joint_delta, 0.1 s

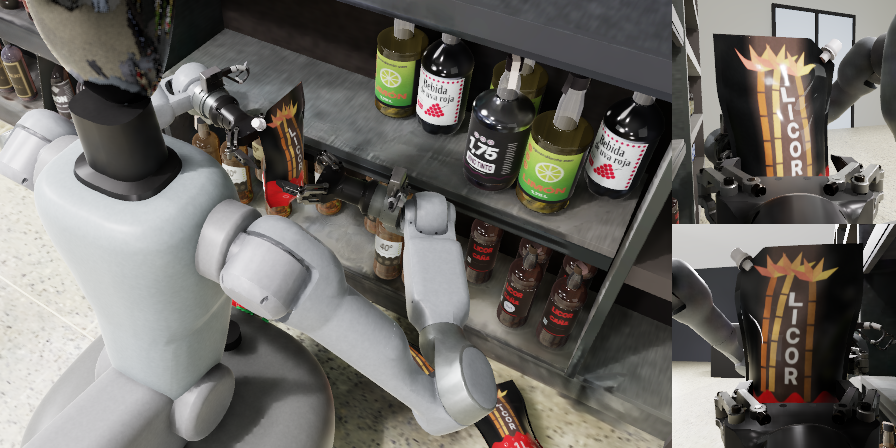R joints -40 43 -2 103 54 0 -69, 330 4 577, -18 98 12, 98 18 2, 84. L joints 31 -42 3 -100 -53 8 79, 331 13 594, -31 -95 -1, -95 31 0, 97. Camera -429 -575 1427, 58 35 -73, 52 -86 0

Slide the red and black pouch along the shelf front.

R500500500500500500500460 L488541497547468473550500
